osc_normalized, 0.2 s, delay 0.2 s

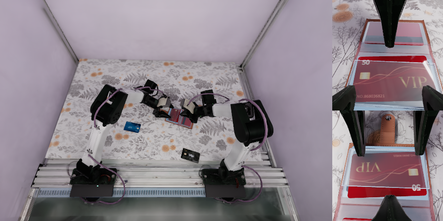R 330 -122 30, 20 71 -67, 96 -28 -1, 0. L 351 -55 21, -24 -86 -45, -96 26 0, 66. Camera -110 4 850, 49 -4 -87, 0 -100 4

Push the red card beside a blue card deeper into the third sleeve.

[0.007, 0.015, -0.002, 0.000, 0.000, 0.000, 1.00, -0.004, -0.003, -0.001, 0.000, 0.000, 0.000, -0.40]
